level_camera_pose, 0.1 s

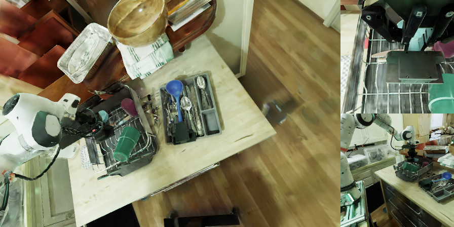R -563 595 178, 1 100 3, 92 -2 38, 22. Camera 766, -33 89 30, 94 34 0
R359649295501600503592498538022

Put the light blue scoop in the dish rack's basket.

R363652304500600500592500540000
